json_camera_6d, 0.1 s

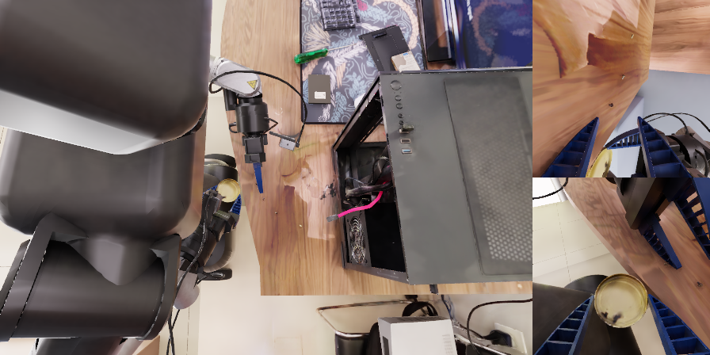R -115 50 819, 29 -61 74, 93 35 -8, 68. L -19 24 797, 10 97 21, 4 21 -98, 48. Camera 812, 0 -23 -97
{"right": {"position": [-0.115, 0.050, 0.819], "rotation": [0.210, -0.714, -0.668, 0.933, 0.350, -0.082], "gripper": 0.068}, "left": {"position": [-0.019, 0.024, 0.797], "rotation": [0.994, -0.109, 0.017, 0.039, 0.209, -0.977], "gripper": 0.048}}

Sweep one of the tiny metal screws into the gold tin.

{"right": {"position": [-0.115, 0.050, 0.819], "rotation": [0.209, -0.714, -0.668, 0.933, 0.350, -0.082], "gripper": 0.058}, "left": {"position": [-0.042, 0.028, 0.797], "rotation": [0.994, -0.107, 0.020, 0.042, 0.209, -0.977], "gripper": 0.050}}
